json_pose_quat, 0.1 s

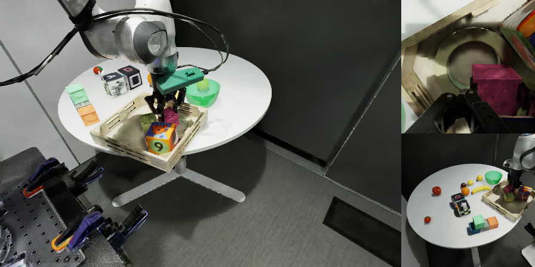R 548 25 66, 0 0 -100, -98 21 0, 48. Camera 206 -426 480, 55 50 -67, 66 -75 -2
{"arm": {"position": [0.548, 0.025, 0.066], "rotation": [0.002, 0.628, -0.778, 0.000], "gripper": 0.048}}

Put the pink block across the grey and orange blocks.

{"arm": {"position": [0.548, 0.025, 0.071], "rotation": [0.003, 0.632, -0.775, -0.001], "gripper": 0.008}}
